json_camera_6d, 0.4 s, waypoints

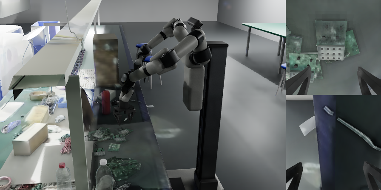R -37 -101 2277, 1 95 32, -99 5 -10, 89. L -105 154 1766, 0 94 34, 80 -21 56, 69. Camera 828, 0 -94 -34
{"right": {"position": [-0.037, -0.101, 2.277], "rotation": [0.114, 0.320, -0.941, -0.993, 0.049, -0.103], "gripper": 0.089}, "left": {"position": [-0.105, 0.154, 1.766], "rotation": [-0.595, -0.274, 0.756, 0.804, -0.208, 0.557], "gripper": 0.069}}

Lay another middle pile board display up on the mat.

{"right": {"position": [-0.038, -0.101, 2.277], "rotation": [0.115, 0.321, -0.940, -0.993, 0.049, -0.104], "gripper": 0.089}, "left": {"position": [-0.110, 0.207, 1.780], "rotation": [-0.596, -0.279, 0.753, 0.803, -0.211, 0.557], "gripper": 0.069}}
